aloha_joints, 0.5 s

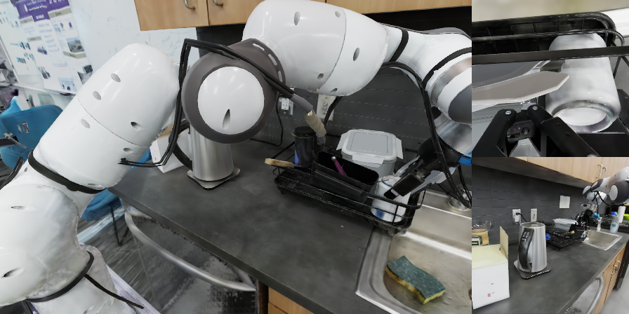R joints -39 49 -12 -57 31 88 -131, 556 -434 123, 9 44 -89, -98 20 0, 72. Camera -56 -413 500, 71 52 -47, 56 -82 -6
[-0.688, 0.853, -0.215, -0.995, 0.537, 1.529, -2.295, 0.81]

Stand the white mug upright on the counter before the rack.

[-0.674, 0.820, -0.214, -1.053, 0.513, 1.574, -2.289, 0.36]
